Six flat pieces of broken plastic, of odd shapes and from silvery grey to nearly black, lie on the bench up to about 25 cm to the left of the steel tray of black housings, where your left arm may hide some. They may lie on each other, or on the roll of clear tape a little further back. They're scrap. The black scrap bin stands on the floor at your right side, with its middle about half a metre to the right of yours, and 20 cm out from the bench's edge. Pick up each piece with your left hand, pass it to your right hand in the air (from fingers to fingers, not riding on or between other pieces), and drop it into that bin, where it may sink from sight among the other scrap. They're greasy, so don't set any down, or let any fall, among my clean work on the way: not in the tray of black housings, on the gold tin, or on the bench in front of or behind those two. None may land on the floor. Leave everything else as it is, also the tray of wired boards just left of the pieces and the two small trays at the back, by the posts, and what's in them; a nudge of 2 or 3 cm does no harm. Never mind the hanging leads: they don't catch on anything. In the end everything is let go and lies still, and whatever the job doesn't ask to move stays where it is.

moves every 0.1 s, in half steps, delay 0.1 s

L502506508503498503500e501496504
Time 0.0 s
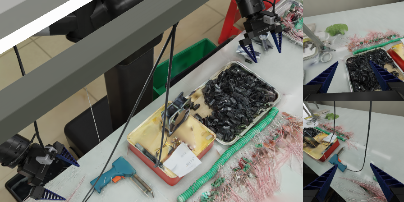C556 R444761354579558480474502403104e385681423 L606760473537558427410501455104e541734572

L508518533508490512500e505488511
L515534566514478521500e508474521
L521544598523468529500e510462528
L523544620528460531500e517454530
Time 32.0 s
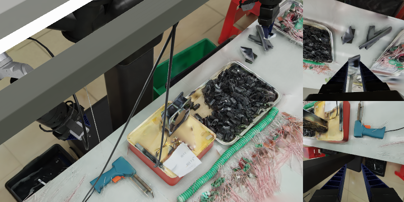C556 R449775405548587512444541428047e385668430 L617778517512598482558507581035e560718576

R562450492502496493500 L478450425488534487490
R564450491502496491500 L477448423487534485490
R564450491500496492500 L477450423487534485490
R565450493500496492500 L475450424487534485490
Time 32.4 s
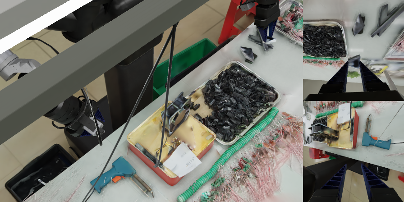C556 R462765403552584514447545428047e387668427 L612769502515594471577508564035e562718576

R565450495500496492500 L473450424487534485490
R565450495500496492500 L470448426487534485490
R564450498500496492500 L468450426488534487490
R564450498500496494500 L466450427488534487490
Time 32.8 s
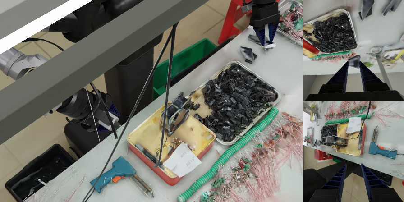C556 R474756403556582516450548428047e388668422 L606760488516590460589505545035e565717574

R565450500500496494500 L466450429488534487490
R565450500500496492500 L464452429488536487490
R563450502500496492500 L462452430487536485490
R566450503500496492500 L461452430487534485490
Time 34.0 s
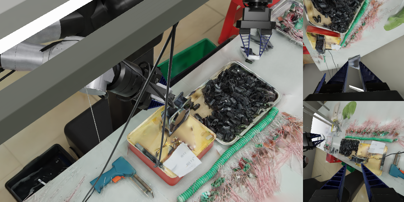C556 R515724407567571522462557427047e406664398 L579729445496573431593478471035e588709552

R564448510500498492500 L452450437488534487490
R564446512500498492500 L449452440488534487490
R562446513499498490500 L447452441488534487490
R562446513500498492500 L445450441488534487490
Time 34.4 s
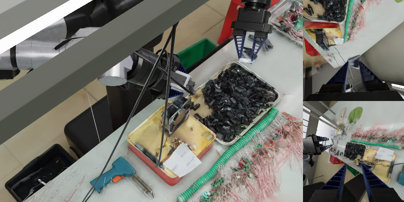C556 R527715409570568523466560427047e414661393 L570720434486568428582467453035e594706541

R563448515500498492500 L446450443488532487490
R563446517502498491500 L444452446488532489490
R561446517502498491500 L442452446488534489490
R550454514 L453460455494520493490
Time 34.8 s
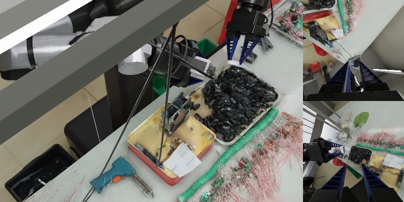C556 R539705413573564525470562428047e424657389 L558710422474563427565455439035e597704525

R539464513 L464468465
R523480506 L475478480
R506492498 L485486492
R499498496 L490490495
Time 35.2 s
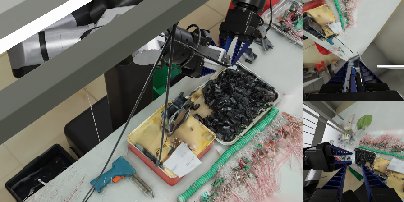C556 R546700415574562525472563428047e431654388 L551704416471563428561454436035e598701514

L490492495
L491492497
L491494498
L491494498
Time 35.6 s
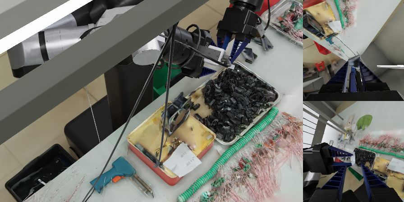C556 R546699415574562525472563428047e431654388 L549702415472563427561454436035e598699512

L493494498
L493494498
L493496498
L495496497
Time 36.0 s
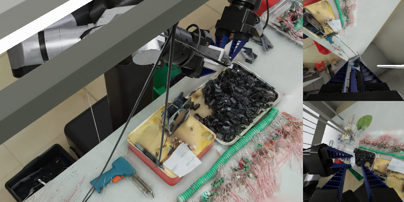C556 R546699415574562525472563427047e431654388 L548701415471563428561454436035e598698511

L495496497
L495494497
L495494497
L495496497
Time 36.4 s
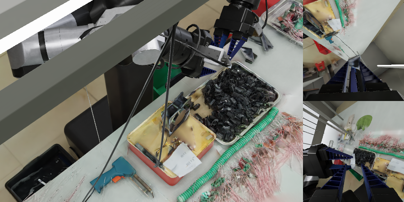C556 R546699415574562525472563427047e431654388 L547700415471563428561453436035e598698509

L495496497
L493496498
L495494497
L495496497
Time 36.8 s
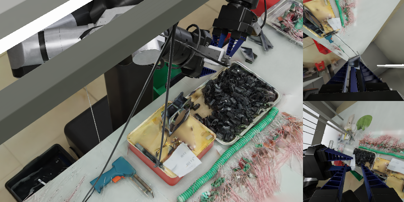C556 R546699415574562525472563427047e431654388 L546699414471563428561453436035e598697508

R500500500500500500460
R500500500500500500460
R500500500500500500467
R500500500500500500486
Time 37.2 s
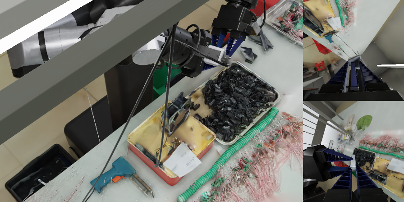C556 R546699415574562525472563428012e431654388 L545699414471563428561453436035e597697508

R500500500498500501489
R500500500498500501489
R500500500500500500489
hold
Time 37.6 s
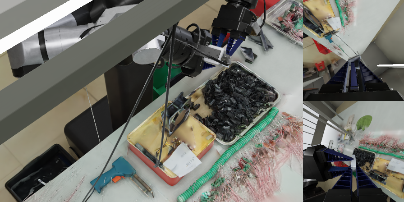C556 R546699415574562525472562427012e431654388 L545699414471563427561453436035e597697507

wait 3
L502502501500500500514
L502502501500500500514
L500500500500500500512
hold
hold
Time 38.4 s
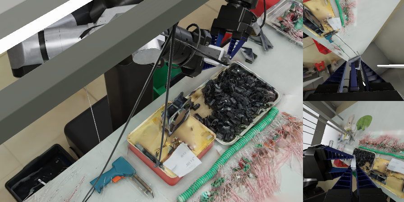C556 R546699415574562525472562427012e431654388 L545699414471563428561454436048e598696508

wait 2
L511474530
L525448562
L520462540
L507488508
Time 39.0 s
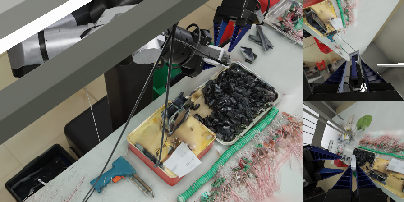C556 R546699415574562525472562427012e431654388 L548693421471563428561454436048e599694512

hold
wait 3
R495508485501502502490e496502499
R475530443502510508490e480510502
R442562390505522517490e456522505
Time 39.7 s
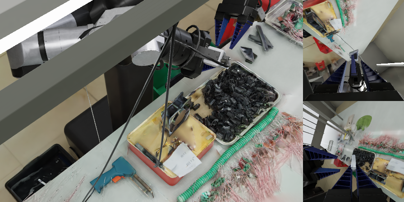C556 R544702410574564523469562428012e427656389 L548692421472563427561453436048e599693513

R402592354509530524490e437532512
R356618345517536530490e421540521
R310640358526540532490e412544534
R270652393532538532490e406544549
